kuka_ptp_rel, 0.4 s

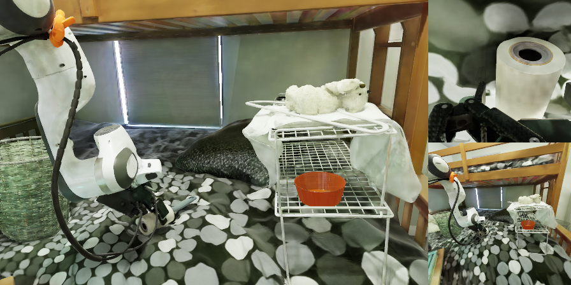R joints 47 38 -15 -130 -19 188 36, 486 323 39, 32 10 -94, -32 95 -1, 88. Camera 208 -476 541, 52 80 -30, 83 -55 -5

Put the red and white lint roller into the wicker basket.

PTP_REL {A1 0.03, A2 0.41, A3 -0.01, A4 0.28, A5 -0.06, A6 0.12, A7 0.15}
